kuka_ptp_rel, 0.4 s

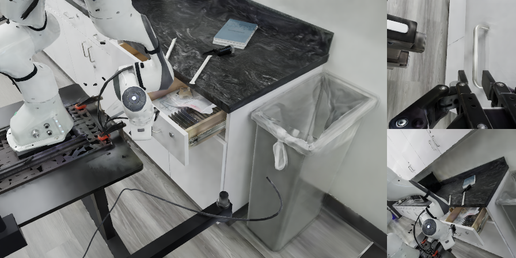R joints -65 29 24 -152 69 156 -35, 308 -127 -90, 32 49 -81, 90 11 42, 25. Camera -127 -1060 762, 43 63 -65, 82 -57 0

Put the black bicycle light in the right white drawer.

PTP_REL {A1 12.63, A2 -4.82, A3 -4.60, A4 11.11, A5 -36.88, A6 -18.89, A7 39.30}
GRIP(25.8)
